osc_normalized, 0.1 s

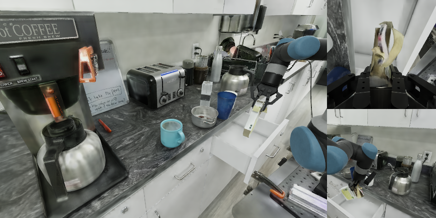R 375 -78 64, -6 41 -91, -95 -31 -8, 28. Camera 47 639 425, 75 -44 -49, -52 -85 -2

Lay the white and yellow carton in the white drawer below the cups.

[-0.015, 0.056, -0.164, 0.113, 0.058, -0.057, 0.34]
